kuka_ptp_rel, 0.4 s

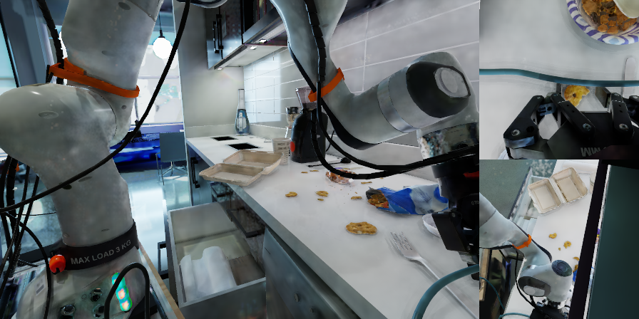R joints -28 26 -10 -113 -33 141 -79, 460 -438 14, -17 -39 -90, -92 39 0, 55. Camera -15 -466 269, 56 80 -22, 81 -58 -4

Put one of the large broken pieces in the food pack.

PTP_REL {A1 -0.46, A2 -0.29, A3 0.38, A4 -0.28, A5 -0.21, A6 0.37, A7 -1.37}
GRIP(55.3)
